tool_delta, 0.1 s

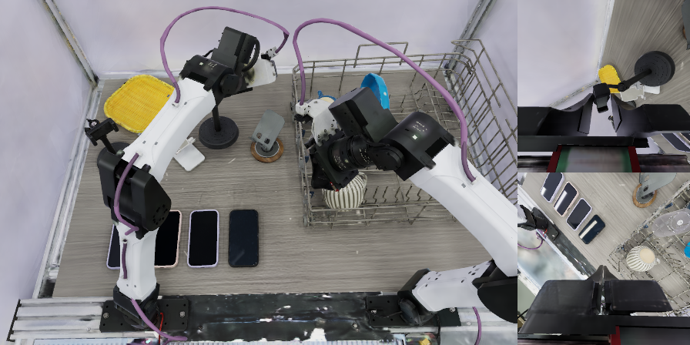R 93 669 363, -54 79 29, 66 19 72, 0. L -132 681 653, -11 66 74, 20 75 -64, 36. Camera 945, -3 87 50, 100 3 0

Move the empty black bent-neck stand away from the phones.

R500500500 L515487523508505499464
